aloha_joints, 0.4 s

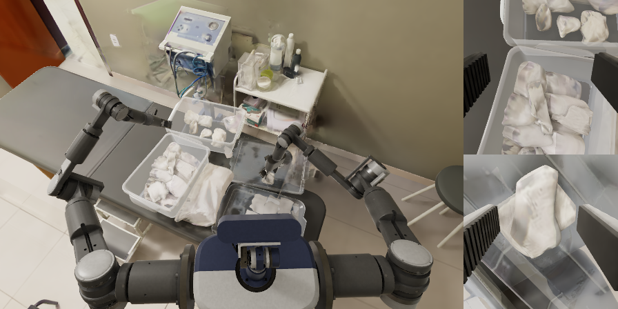R joints -31 81 35 -68 47 95 13, 557 -139 63, 12 7 -99, 52 -85 1, 60. L joints -155 -57 135 -92 129 -88 155, 662 344 352, 55 -15 -82, -28 -96 -1, 73. Camera -134 47 1276, 56 0 -83, -3 -100 -2
[-2.702, -0.993, 2.353, -1.610, 2.250, -1.543, 2.713, 0.97, -0.542, 1.418, 0.618, -1.189, 0.828, 1.652, 0.228, 0.81]

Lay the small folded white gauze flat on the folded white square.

[-2.701, -0.998, 2.355, -1.606, 2.252, -1.542, 2.712, 1.00, -0.509, 1.421, 0.632, -1.206, 0.846, 1.697, 0.236, 0.84]
